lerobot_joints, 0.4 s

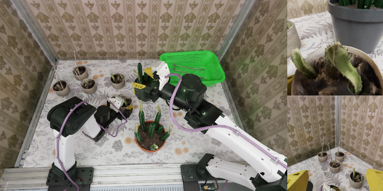R joints 41 63 59 2 -11 -1, 266 -22 392, 60 80 -4, 80 -60 1, 69. L joints -32 120 26 79 3 1, 362 72 48, 80 -55 -25, -57 -82 1, 83. Camera -91 -12 840, 54 -3 -84, -3 -100 2
{"right_j1.pos": 41.5, "right_j2.pos": 62.7, "right_j3.pos": 58.5, "right_j4.pos": 2.1, "right_j5.pos": -11.3, "right_j6.pos": -0.5, "right_grip.pos": 74, "left_j1.pos": -31.7, "left_j2.pos": 119.6, "left_j3.pos": 26.4, "left_j4.pos": 78.9, "left_j5.pos": 2.9, "left_j6.pos": 0.8, "left_grip.pos": 89}

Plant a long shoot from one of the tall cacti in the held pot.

{"right_j1.pos": 41.2, "right_j2.pos": 62.9, "right_j3.pos": 58.9, "right_j4.pos": 1.6, "right_j5.pos": -12.0, "right_j6.pos": -0.6, "right_grip.pos": 75, "left_j1.pos": -31.9, "left_j2.pos": 122.1, "left_j3.pos": 25.9, "left_j4.pos": 82.7, "left_j5.pos": -0.4, "left_j6.pos": 0.5, "left_grip.pos": 78}
